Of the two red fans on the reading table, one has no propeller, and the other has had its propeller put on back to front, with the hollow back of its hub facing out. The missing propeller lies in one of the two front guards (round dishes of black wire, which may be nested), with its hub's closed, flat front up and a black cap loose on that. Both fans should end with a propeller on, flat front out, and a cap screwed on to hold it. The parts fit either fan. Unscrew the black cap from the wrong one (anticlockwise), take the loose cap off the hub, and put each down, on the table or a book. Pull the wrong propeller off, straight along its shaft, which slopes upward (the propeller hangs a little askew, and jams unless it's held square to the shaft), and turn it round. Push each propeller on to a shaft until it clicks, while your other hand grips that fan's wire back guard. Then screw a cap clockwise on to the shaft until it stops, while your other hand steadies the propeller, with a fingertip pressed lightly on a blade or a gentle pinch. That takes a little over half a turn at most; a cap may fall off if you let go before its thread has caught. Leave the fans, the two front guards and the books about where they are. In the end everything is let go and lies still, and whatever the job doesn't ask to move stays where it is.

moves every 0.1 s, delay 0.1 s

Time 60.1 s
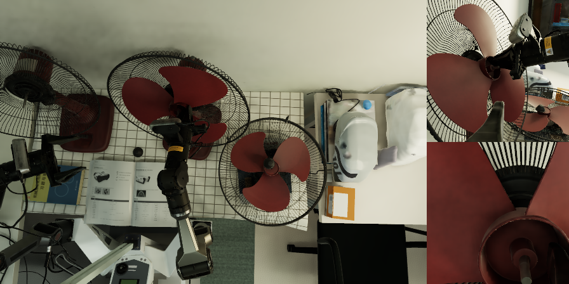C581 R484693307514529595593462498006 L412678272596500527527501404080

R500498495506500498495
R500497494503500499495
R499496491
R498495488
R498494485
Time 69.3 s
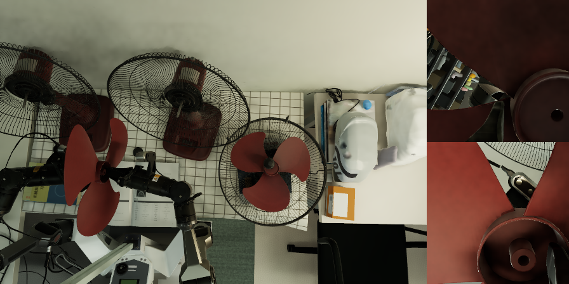C581 R424694260404505527509598515006 L421687260600505508500413549080

L504500500
L503501501
L503501501
L503501501
L503501501
L503501500
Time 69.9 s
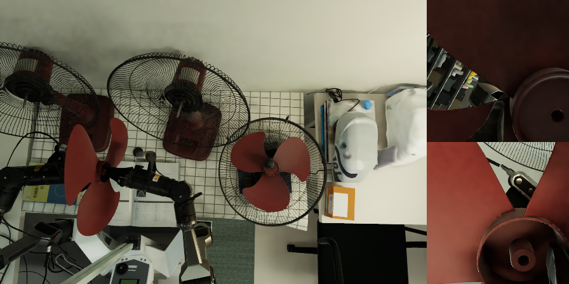C581 R424694260404505527509598515006 L422687260600504507500413549080

L502501500
hold
hold
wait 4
L501501499500500500460
L501501499500500500460
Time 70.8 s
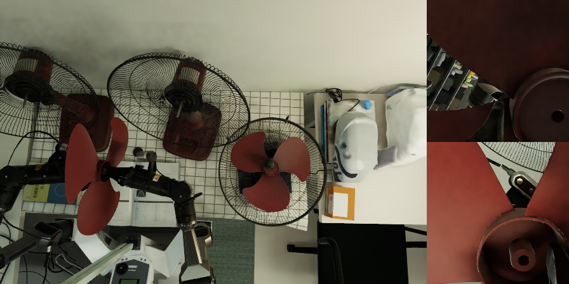C581 R425694261404505528509599514006 L422687260600504506500413549065

L500501500500500500460
R499501498 L500500501500500500460
R499501498 L500500500500500500460
R499501498 L500500500500500500460
R499501498
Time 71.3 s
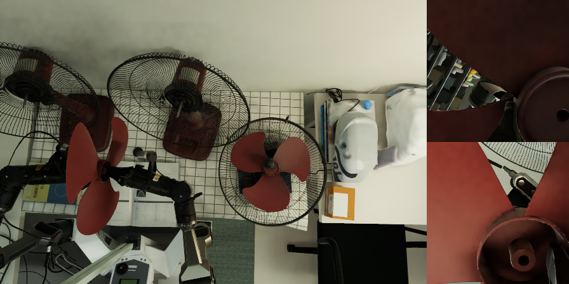C581 R425694261404505528509599514006 L422687260600504506500413549063

R499501498
R499501498
R499501498
R499501498
R499501498
R499501498
R499501498
R499501498
R499501498
R499501498
R499501498
R499501498
R499501498500499500515
R499501498500499500515
R499501499500499500511
L498497500
L498496499
L498496499
R504501501500502500500 L498496499
R508500499500504500500 L498497499
R517500497500507501500 L497497500502498500490
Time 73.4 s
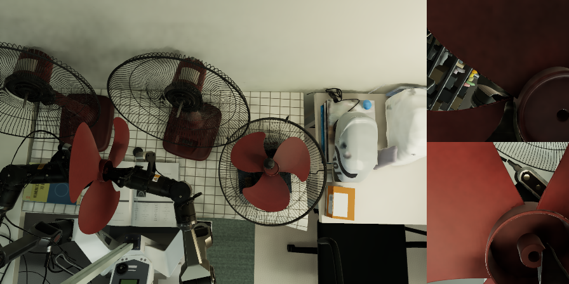C581 R424694260404505526509599515020 L423688260600505505502413550063

R525499494501511501500 L496497500503497501490
R526498495501511502500 L488496502509492506490
R523498496500510502500 L482497504515487511490
R515499498500507501516 L470494508523479517490
R509499500499505501516 L461489511530474520490
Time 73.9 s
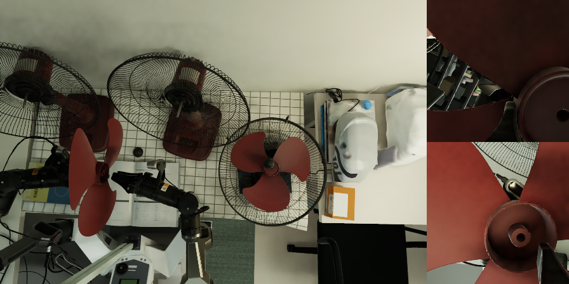C581 R432694257407503537509598516028 L419687258598514514507408537063

R506499501499503501508 L455487512534474523490
R505500502499503501500 L453487511536475524490
R504500502 L453490511536478527490
R504499502 L452491512536480528490
R503496506506504496500 L451493518535481531490
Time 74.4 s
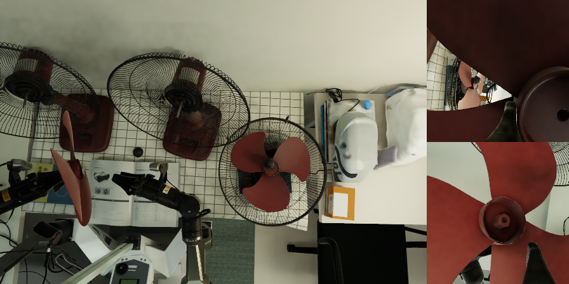C581 R433694256407503538509598515036 L401684259581531551538408496063

R501495509512505493500 L451494522534481532490
R499490514525508485500 L450495530533481534490
R497485519536510479500 L449494537532480534490
R494481523544511474500 L450495545530480535490
R493480526547512472500 L452497549529480537490
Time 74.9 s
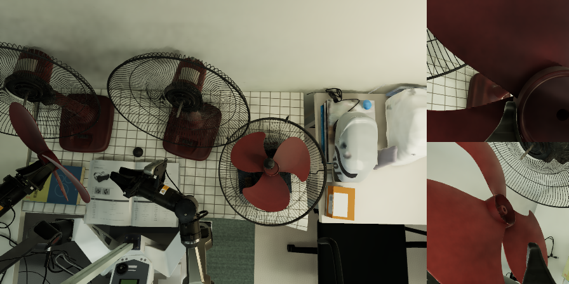C581 R432689260412506547529585544036 L382686269549537579579443478063

R487480528548511471500 L455501551526480540490
R483479528548510470500 L459505553524480542490
R479478527546509472500 L464505552521482542490
R477478525545508473500 L468504549518483541490
R482481520536507479500 L478503543514488533490
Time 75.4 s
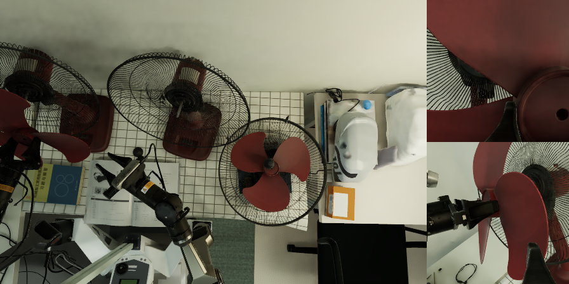C581 R423682269419504559558526577036 L365690288507528596600501493063

R486485515528506485500 L483500537512491526490
R493490509516504492500 L491499527509496516490
R497493507509503496500 L497499520506499509490
R499495505505502498500 L500498512504501504490
R499495504503502499500 L501498508503501502490
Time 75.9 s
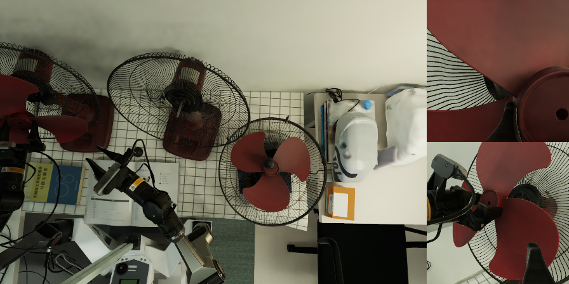C581 R420679271422502562562502578036 L360691297494519598597523502063

R499496504503502499500 L502498506503501502490
R499496504 L502499506502501502490
R500497503 L502499506502501502490
R500498502 L502499505502501502490
L502499504
